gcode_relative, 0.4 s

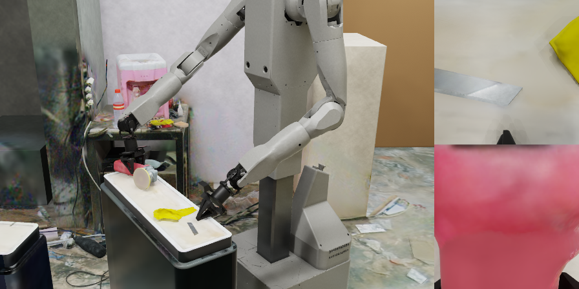R 571 -301 718, -6 26 -96, 93 36 4, 60. L 537 196 694, 83 1 -56, 1 -100 0, 0. Base. Camera 1328 1556 1559, -51 -79 -34, -84 54 0

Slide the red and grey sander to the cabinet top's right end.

T1 G91 G1 X7.8 Y-12.5 Z-0.1 A-0.2 B-0.1 C-0.3 S53.3
T2 G91 G1 X0.0 Y-0.7 Z0.0 A0.0 B0.1 C0.0 S0.0
